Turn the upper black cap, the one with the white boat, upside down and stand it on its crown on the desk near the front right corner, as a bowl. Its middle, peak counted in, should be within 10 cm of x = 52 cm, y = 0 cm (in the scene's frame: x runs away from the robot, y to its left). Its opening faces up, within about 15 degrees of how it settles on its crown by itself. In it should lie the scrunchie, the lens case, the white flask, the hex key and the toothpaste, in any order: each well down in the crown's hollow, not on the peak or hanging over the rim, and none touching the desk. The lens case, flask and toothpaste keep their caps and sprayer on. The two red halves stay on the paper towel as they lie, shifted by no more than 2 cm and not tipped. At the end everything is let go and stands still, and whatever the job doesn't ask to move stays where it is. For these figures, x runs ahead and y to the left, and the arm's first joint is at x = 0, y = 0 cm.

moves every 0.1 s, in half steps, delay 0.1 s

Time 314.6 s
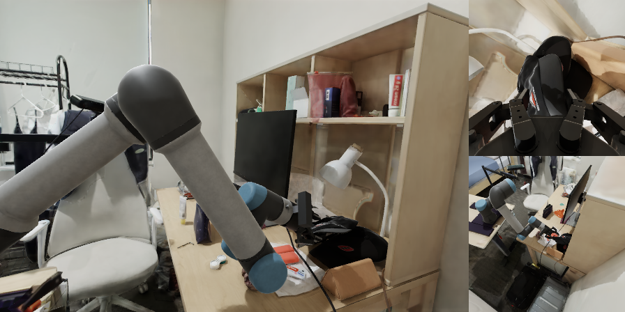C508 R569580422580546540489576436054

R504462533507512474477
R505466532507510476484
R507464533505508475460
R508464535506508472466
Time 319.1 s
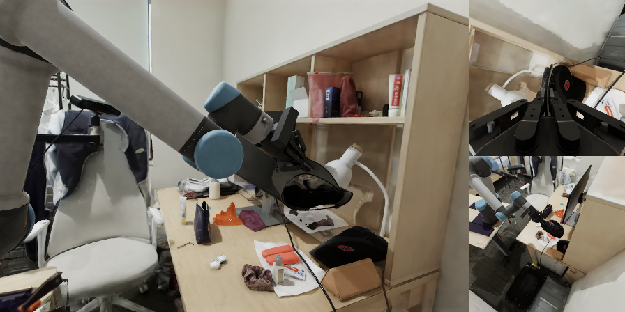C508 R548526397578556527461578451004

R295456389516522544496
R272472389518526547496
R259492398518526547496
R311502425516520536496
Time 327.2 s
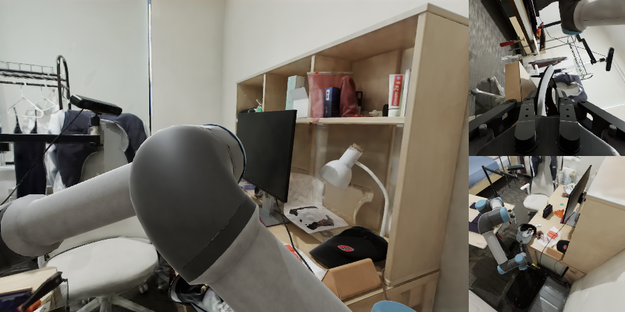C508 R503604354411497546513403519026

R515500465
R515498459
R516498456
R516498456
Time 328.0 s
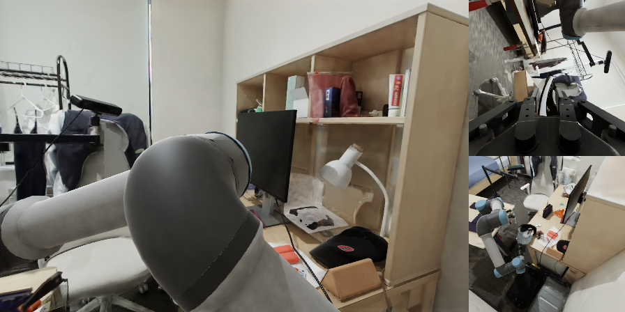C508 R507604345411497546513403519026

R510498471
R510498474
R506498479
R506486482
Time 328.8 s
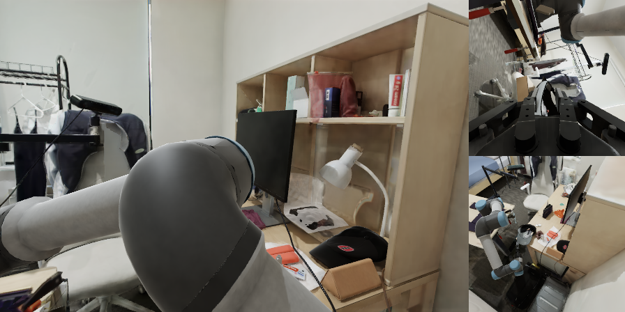C508 R509602340411497546514403519026

R504470492
R503480495
R503486497
R503490497
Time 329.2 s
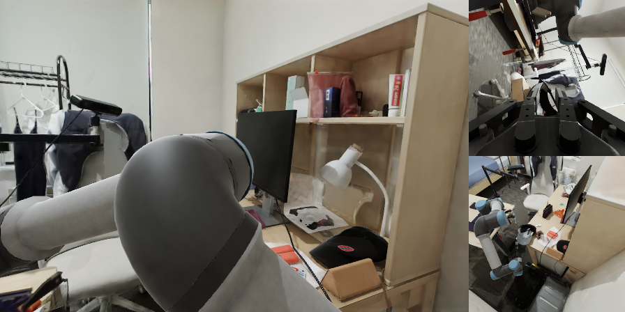C508 R509599339411496546514403519026

R502494499
hold
hold
hold
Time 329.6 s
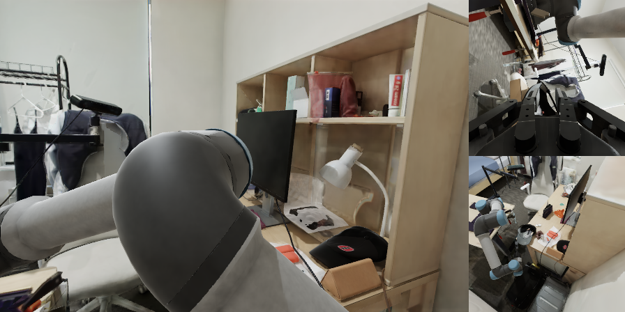C508 R509598339411497546513403519026

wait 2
R498502507502500496500
R494496521507500486500
R487486544514500470500
R477476570525498451500
R466464598535494432500
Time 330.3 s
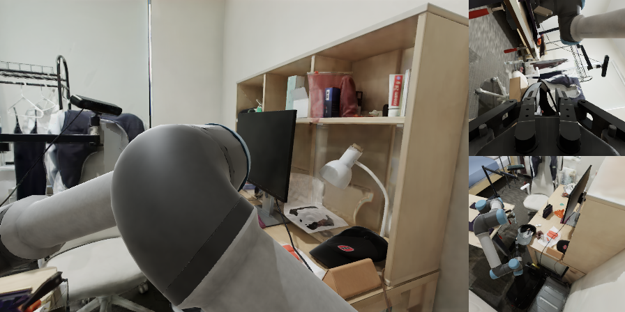C508 R509597341411501546508402517026

R452456622545488416500
R436450640555482403500
R421444653563474391500
R405442658570468386500
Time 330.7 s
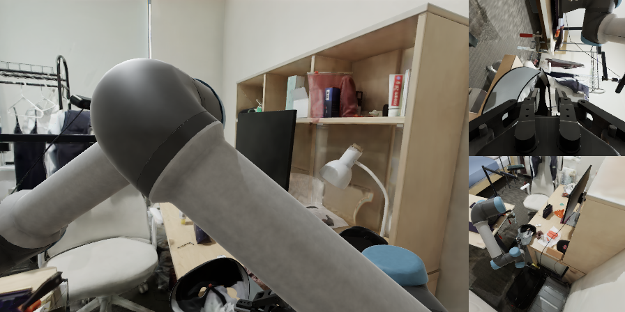C508 R504593354413522545476403500026

R392442658574460382500
R383444653574454382500
R376448643571450388500
R378454629566448394500
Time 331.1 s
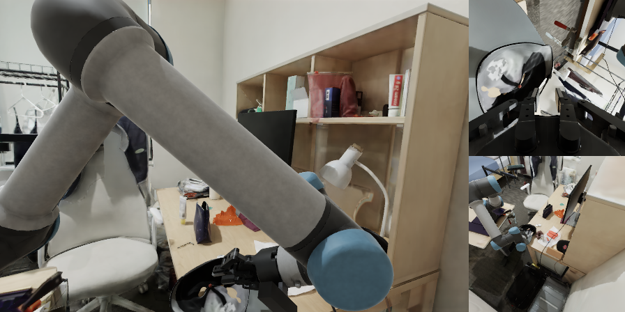C508 R492585372424549543436430468026

R385462609559452408500
R400470587547458425500
R423480563535468445500
R448488540522478464500
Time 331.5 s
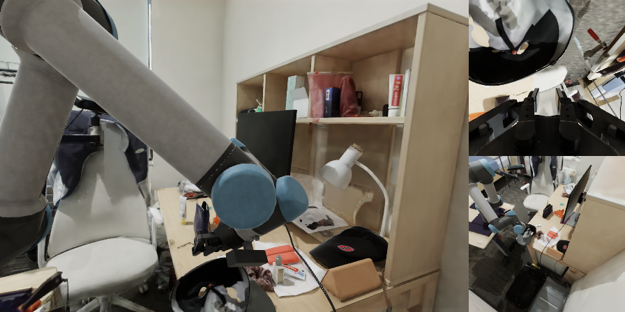C508 R479580386439566544425470441026

R468494524513486479500
R482498512507492489500
R491500508503496495500
R494500505
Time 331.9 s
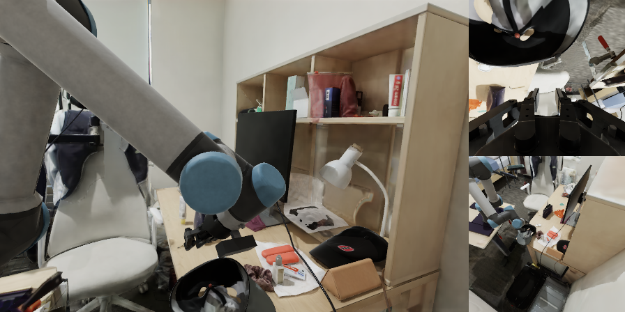C508 R475579389444570545427483434026

R495502504
R497502503
hold
hold
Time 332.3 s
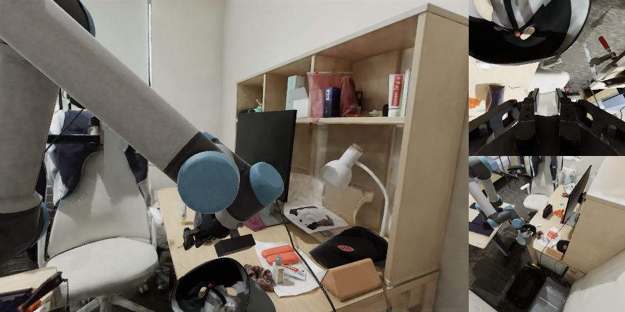C508 R474579390444570545427484433026

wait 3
R498506507500494497500
R492520525502472483500
R481542552503442466500
R472564585507406445500
R464580623510374427500
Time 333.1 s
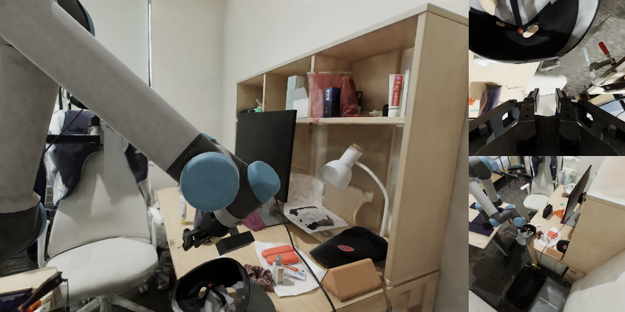C508 R473581393444573539434489426026

R455588656514346413500
R446586687515328405500
R435574708517318404500
R425558717516322406500
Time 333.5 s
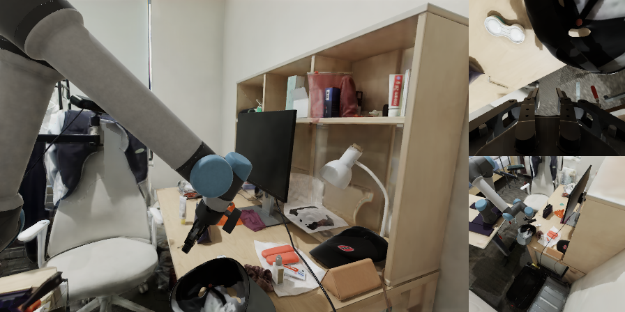C508 R467592409456589513486508401026

R418538712516336415500
R419522688514360429500
R430510645511396447500
R452504596508432465500
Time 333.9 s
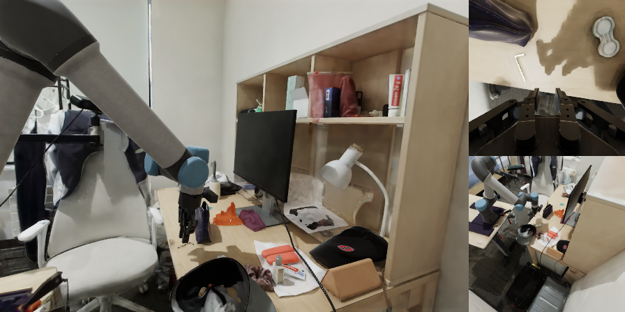C508 R458597434488599499556506417026

R472502557503460479500
R486500530501480489500
R494502515501490494500
R499500508
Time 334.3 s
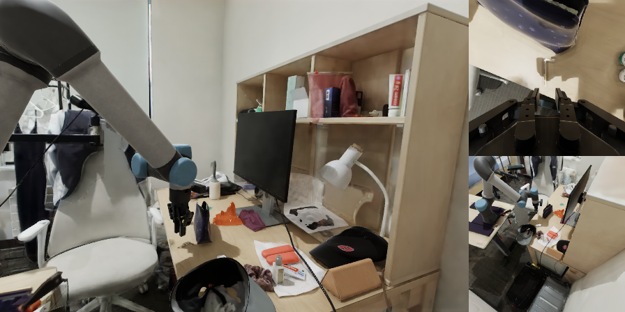C508 R453598443499600500573501432026

R501500504
hold
hold
hold
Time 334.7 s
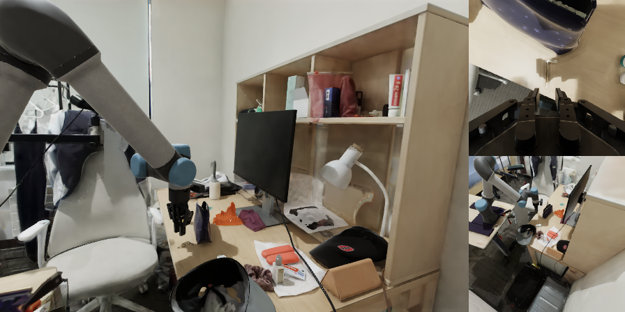C508 R453598444500600500574500433026

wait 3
R508524506
R519568523500502500500
R524592529
R522582526
R514558520
R507534512
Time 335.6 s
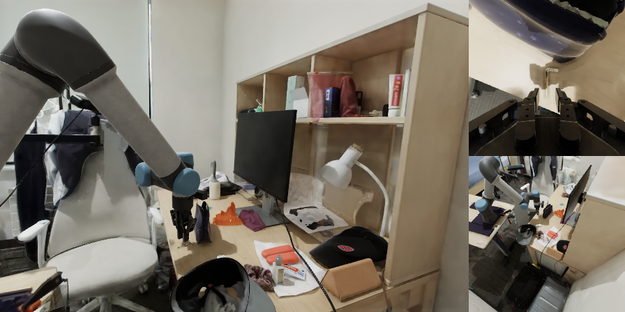C508 R456606446500600500574500432026

R502516506
R500508503
hold
hold
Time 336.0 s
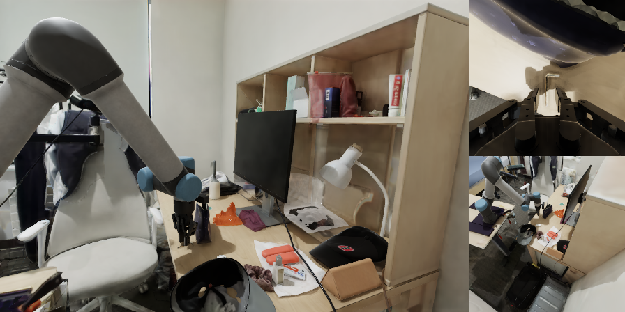C508 R456609447500600500573500432026

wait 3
R500502500
R500506500
R500510500
R500512500
R500510500
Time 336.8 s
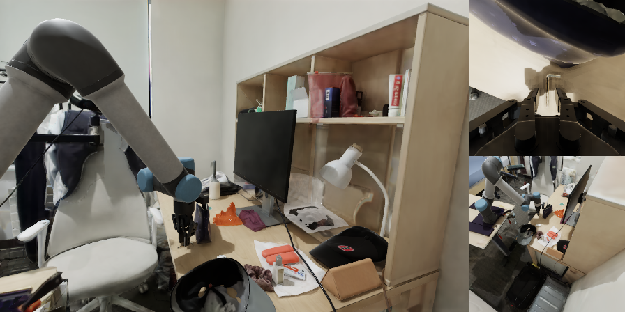C508 R456610448500600500574500432026

R500510500
R500508497
R500506497
R500504497498500501474
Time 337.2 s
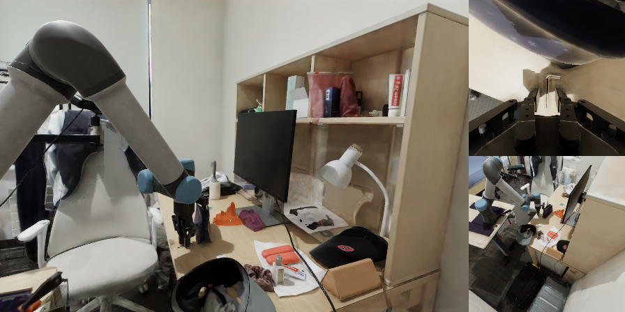C508 R456611448500600500574500432026

R499504498498500501474
R499502498498500501474
hold
R502500499500500500483
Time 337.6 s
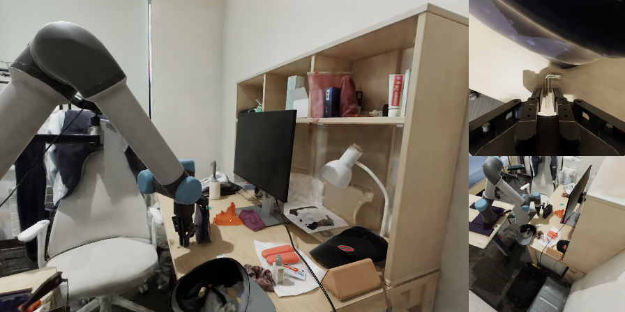C508 R456611448500600500574500432013

R502498499500500500492
R500492500500500500492
R500484500500500500492
R500472500
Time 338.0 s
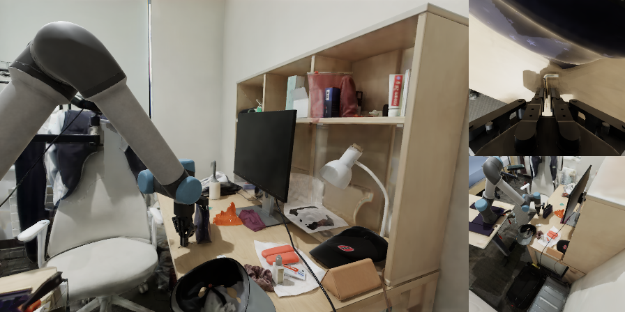C508 R456611448500600500574500432008

R501460502
R501452502
R501452502
R503460503
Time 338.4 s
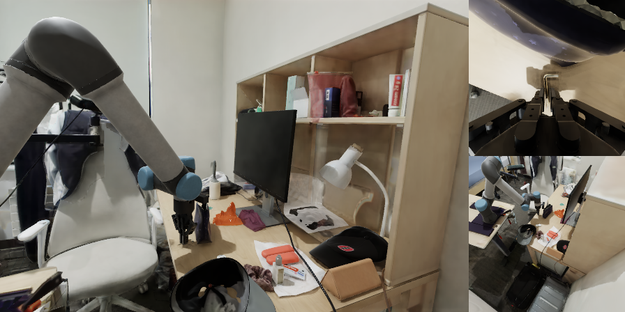C508 R456608447499600499574500432008

R503470503
R503480503
R503486503
R503490503
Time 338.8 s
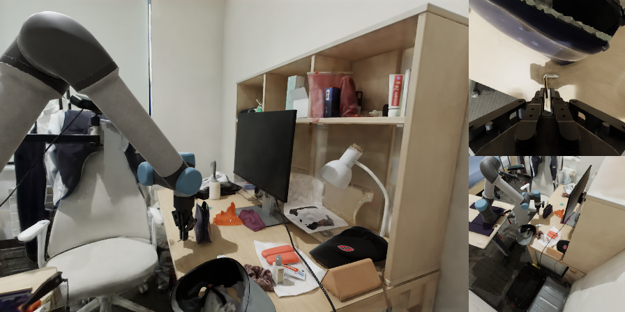C508 R456605447499600499574500432008

R503492503
R501494502
hold
hold
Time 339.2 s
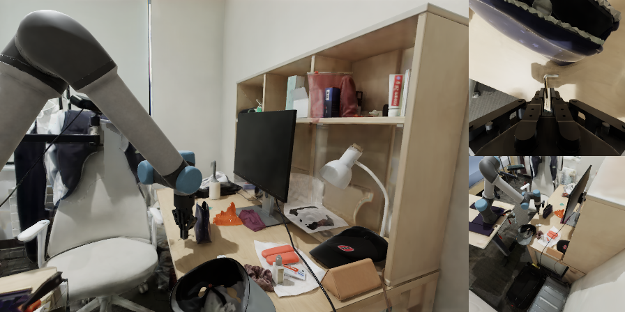C508 R456604448500600500574500432008

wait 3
R508500491
R530490467500498500492
R561476432500494500492
R594458387500488500492
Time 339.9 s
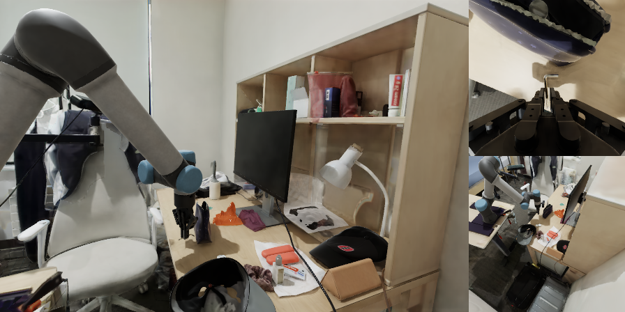C508 R457603447500600500574500432008

R619444343500482500492
R633434303500478500492
R604446337500482500492
R601444317498482501492
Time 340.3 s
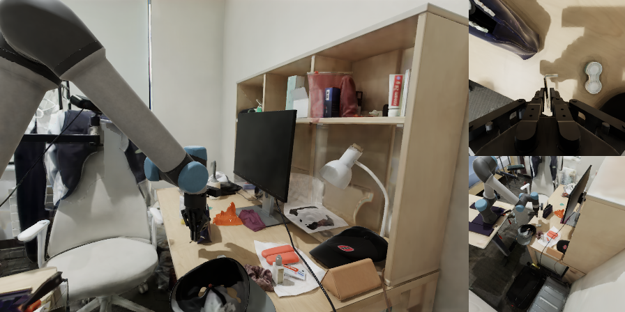C508 R471597430500600500578500437008

R592444300498480501492
R586442280498478501492
R574442271498478501492
R557448283500478500492
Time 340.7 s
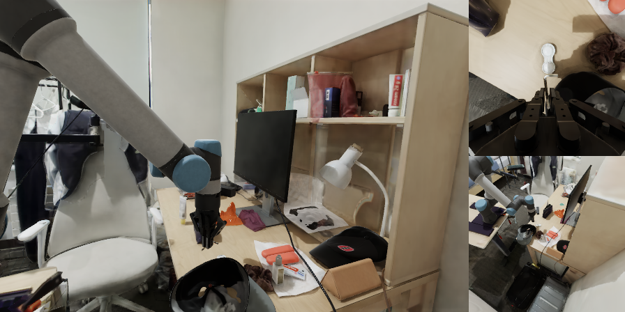C508 R483590407500600500583500444008

R538458313500482500492
R524470359500486500492
R510482409501490502492
R502492446500494503492
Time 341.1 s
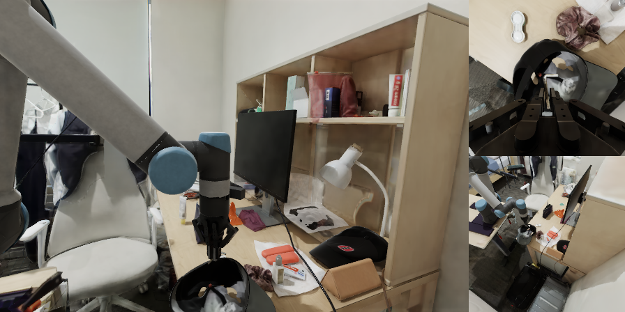C508 R489584384501600500587499451008

R500498472
R497500487
R496502493
R497502497
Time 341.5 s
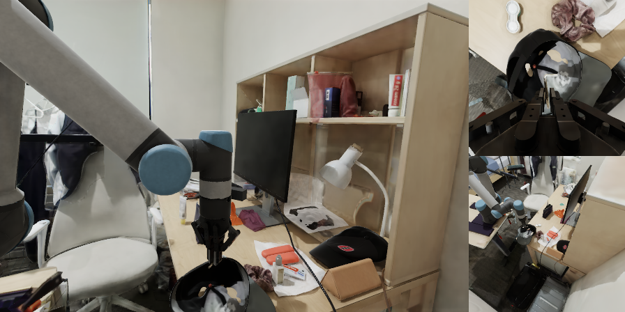C508 R489583380500600500588500452008

R497502497
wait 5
R504528502
R508590504
R505648503
